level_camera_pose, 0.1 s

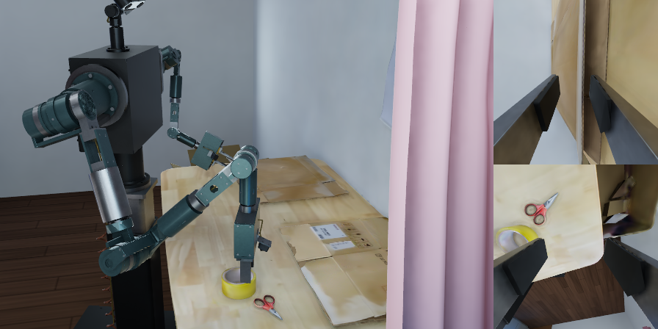R 1 634 1014, -1 100 -1, -11 -1 -99, 61. L -76 741 2057, 88 45 -11, -47 87 -14, 32. Camera 807, 0 34 94, 100 0 0
R500659504499600499489499401061 L481685764588545489453587486032

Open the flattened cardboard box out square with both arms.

R500659504499600499489499401060 L482681762588547489452587487032
